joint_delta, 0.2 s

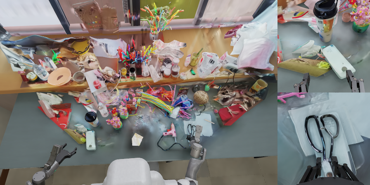R joints -22 10 27 -108 14 58 3, 328 -464 36, 52 -24 -82, -35 -93 5, 22. L joints 45 19 -58 -120 -14 29 -68, 265 423 207, 75 -31 -59, -39 -92 0, 72. Camera 73 -28 1323, 46 -2 -89, -5 -100 0

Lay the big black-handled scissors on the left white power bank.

R492507510455507531508478 L537534523487464487531500
